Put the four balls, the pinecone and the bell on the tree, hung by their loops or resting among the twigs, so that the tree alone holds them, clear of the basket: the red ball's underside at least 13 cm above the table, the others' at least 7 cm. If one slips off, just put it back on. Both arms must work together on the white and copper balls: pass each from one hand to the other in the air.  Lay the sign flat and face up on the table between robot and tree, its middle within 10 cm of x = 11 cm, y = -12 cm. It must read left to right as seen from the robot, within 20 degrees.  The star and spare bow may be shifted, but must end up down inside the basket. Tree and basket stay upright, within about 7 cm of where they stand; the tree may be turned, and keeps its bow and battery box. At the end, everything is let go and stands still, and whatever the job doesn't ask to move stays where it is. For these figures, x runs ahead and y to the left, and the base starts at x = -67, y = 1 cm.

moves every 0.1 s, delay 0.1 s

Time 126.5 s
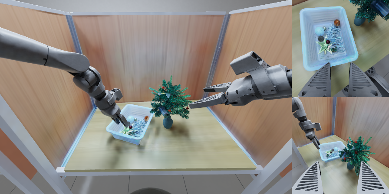C531 R552562356447557563569486571119e633553251 L465623380526594523586488450058e411489306 E500530

B521498500
B521498501
B521497501
B521497500
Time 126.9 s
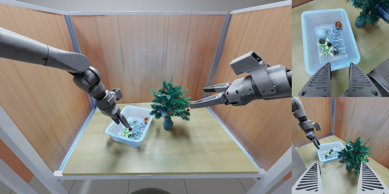C530 R549565351448557563570486570119e629556245 L462626377526594522585488448058e407491304 E500530

B521497500
B522498500
B522498501
B522498501
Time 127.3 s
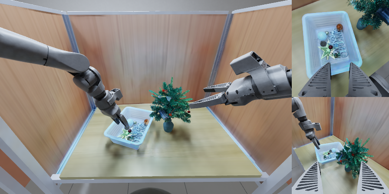C531 R552564353448557563570486570119e632555247 L465625379526594522585488448058e410490305 E500530

B522498500
B521497500
B521497501
B521497500
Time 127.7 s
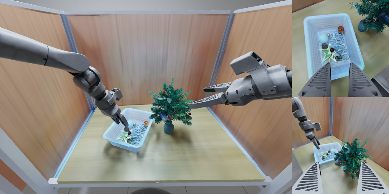C531 R555564357447557563569486571119e636556252 L468625381526594523586488450058e414491307 E500530

B521498500
B521498500
B522498501
B522498501
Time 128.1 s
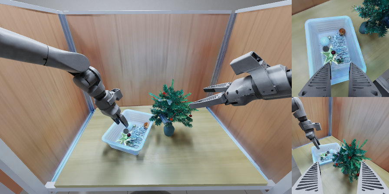C531 R551562354447557563569486571119e632553248 L464623379526594522585488449058e409489305 E500530

B522497500
B522497500
B521497500
B521497500
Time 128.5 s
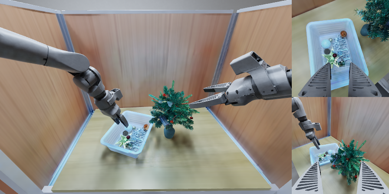C530 R552564354448557563569486571119e633555248 L466625379526594522585488449058e411490305 E500530

B521498501
B521498501
B516498500
B512498500
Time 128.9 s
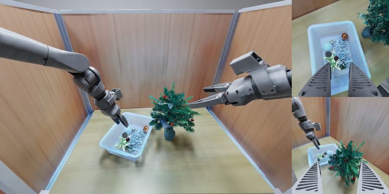C530 R551563352448557563569486570119e632554246 L465624378526594522585488449058e410490304 E500530

B507498500
hold
hold
hold
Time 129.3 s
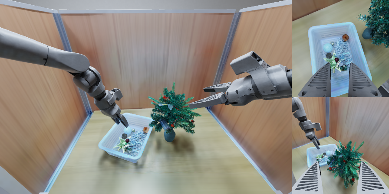C531 R550565353448557563570486570119e630556246 L464626379526594522585488448058e409492305 E500532

hold
E499575
E500575
E500531
hold
